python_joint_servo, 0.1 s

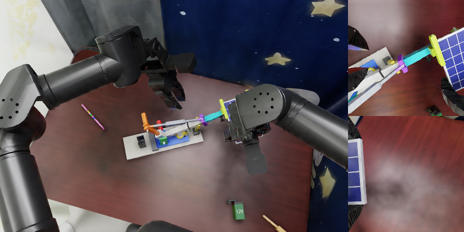R joints -122 -25 125 -94 16 -50 64, 453 -144 147, 23 -25 -94, -39 86 -32, 85. L joints -102 39 -100 -86 47 37 -67, 499 91 154, -17 -47 -86, -99 6 16, 28. Camera 148 14 969, 35 9 -93, 26 -97 0
right.servo_j([-2.135, -0.437, 2.174, -1.644, 0.280, -0.864, 1.124])
right.gripper.move(0.085)
left.servo_j([-1.773, 0.677, -1.754, -1.495, 0.827, 0.649, -1.177])
left.gripper.move(0.028)

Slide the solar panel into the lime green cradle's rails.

right.servo_j([-2.135, -0.473, 2.168, -1.708, 0.312, -0.809, 1.122])
right.gripper.move(0.043)
left.gripper.move(0.029)
